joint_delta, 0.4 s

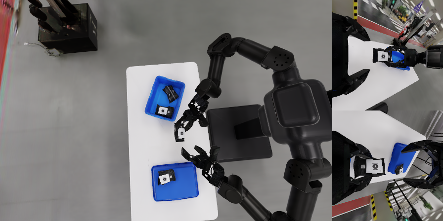R joints -55 -49 77 -123 -11 43 16, 462 -10 210, 49 54 -68, 83 -3 56, 65. L joints -22 63 -39 -130 2 26 -34, 434 94 252, 46 -63 -62, -83 -5 -56, 100. Camera 559 103 1282, -2 -23 -97, -100 8 0

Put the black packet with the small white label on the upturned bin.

R489510507505526485529479 L487497490500486492483501
